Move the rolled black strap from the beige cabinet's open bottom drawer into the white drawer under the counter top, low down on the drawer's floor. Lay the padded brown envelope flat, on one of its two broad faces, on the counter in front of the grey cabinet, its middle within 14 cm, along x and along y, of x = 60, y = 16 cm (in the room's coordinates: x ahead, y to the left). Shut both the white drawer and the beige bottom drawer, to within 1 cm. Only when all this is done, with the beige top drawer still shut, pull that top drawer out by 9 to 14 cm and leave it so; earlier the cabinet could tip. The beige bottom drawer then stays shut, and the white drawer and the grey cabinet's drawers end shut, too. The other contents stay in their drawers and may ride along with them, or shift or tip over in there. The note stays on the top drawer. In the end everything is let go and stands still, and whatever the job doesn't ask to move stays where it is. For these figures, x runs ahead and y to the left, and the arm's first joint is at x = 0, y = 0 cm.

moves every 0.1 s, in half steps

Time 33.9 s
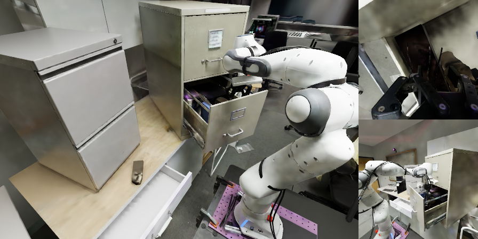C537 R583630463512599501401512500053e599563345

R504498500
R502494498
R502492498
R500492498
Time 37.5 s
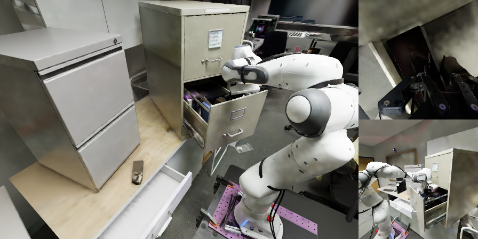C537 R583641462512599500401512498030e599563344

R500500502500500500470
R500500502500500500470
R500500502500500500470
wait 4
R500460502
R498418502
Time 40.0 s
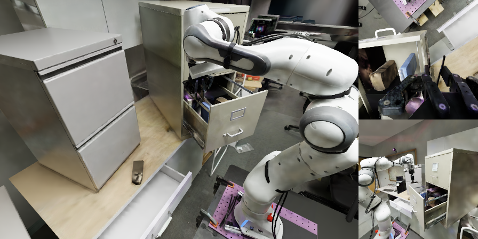C537 R522601420512599507406514470030e597564339

R382584392492462500490
R392612404494456500490
R404642410494450500490
R416660412494444500490
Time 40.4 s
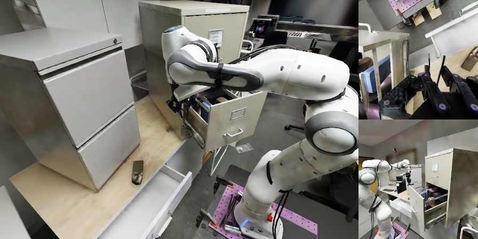C537 R504616406511599509414514451030e597564338

R424670412494438500490
R428672414494436500490
R428672414494436500490
R428670414492436500490
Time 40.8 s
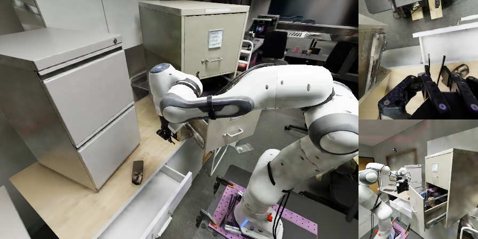C537 R492642394509599512433515427030e596564340

R428670414492436500490
R426670414492436498490
R424668416494436498490
R424668418494436498490
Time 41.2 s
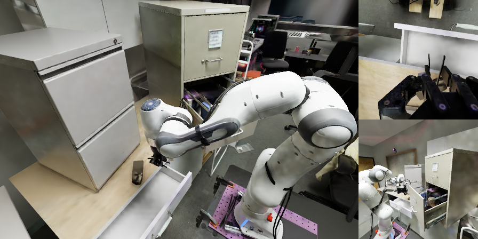C537 R480667381504599513458513410030e587563344

R424668424496436496490
R424668428496438496490
R430668436496446496490
R434670442496454496490
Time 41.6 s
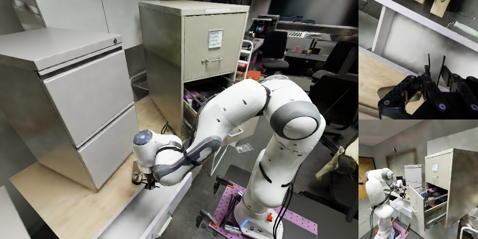C537 R470692370500599514486514402030e570564352

R446668454496466496490
R452668462494476496490
R458664472494488496490
R462664480496496498490
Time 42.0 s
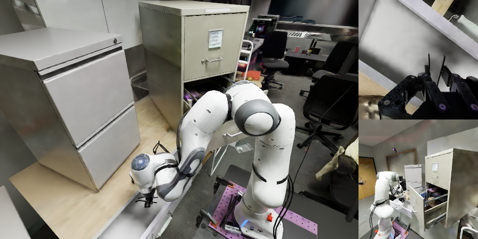C537 R465716363500599513500513401030e551572361

R466654488
R470644490
R474618496
R476594500
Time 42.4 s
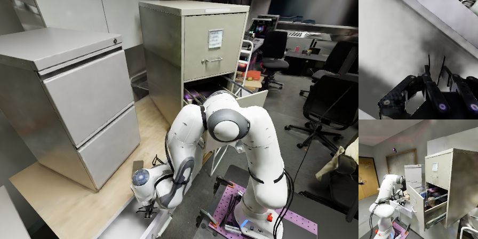C537 R464737361500599512500512401030e536582365

R478558504
R482530506
R484510506
R488502506
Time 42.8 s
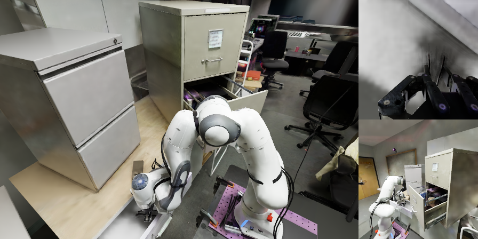C537 R462742361500599512500512401030e531587366

R490500506502502500514
R494502508502502500514
R496504506500502498514
R498504504500502498507
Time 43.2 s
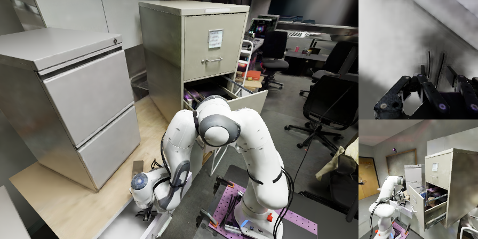C537 R461742362499599512499512401044e531587366

R500506502
R502504502
R504502502
R504500502
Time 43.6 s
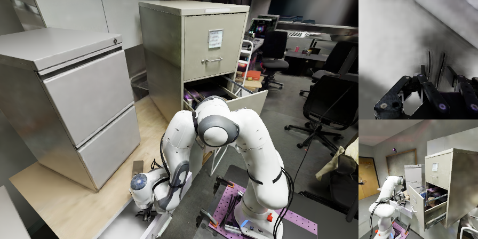C537 R461743362500599512499512401044e530587366

R504498502
hold
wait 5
R500498496
R502440496500498500500
